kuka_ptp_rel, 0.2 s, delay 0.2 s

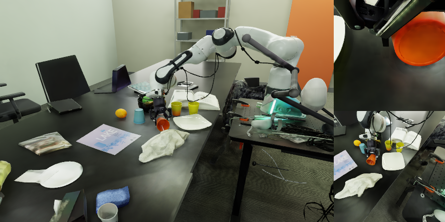R joints -25 78 39 -75 -11 120 -121, 609 169 24, -35 52 -78, 83 56 0, 65. Camera 98 1264 614, 37 -85 -38, -92 -39 -1

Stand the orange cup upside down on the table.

PTP_REL {A1 -0.65, A2 -1.76, A3 0.43, A4 -1.58, A5 0.17, A6 -0.26, A7 0.57}
GRIP(24.9)
